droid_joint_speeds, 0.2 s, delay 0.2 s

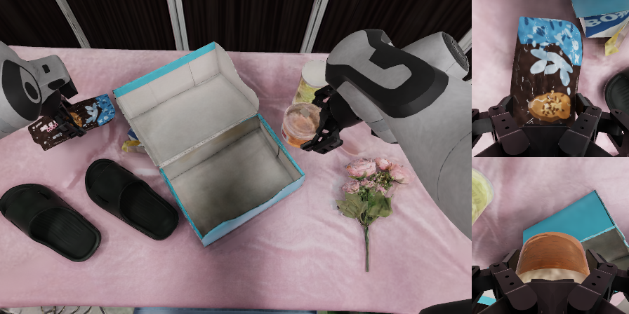R joints 13 18 -14 -119 45 128 17, 577 -158 154, 2 50 -87, -100 5 1, 81. L joints 18 30 -3 -112 -15 144 40, 611 401 73, 10 -15 -98, -83 -55 0, 72. Camera 217 -12 850, 38 1 -93, 5 -100 1

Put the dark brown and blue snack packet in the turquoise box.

[0.29, -0.23, 0.25, -0.36, 0.19, 0.45, 0.33, 0.52, -0.16, -0.58, 0.05, -0.49, 0.04, -0.02, -0.50, 0.16]
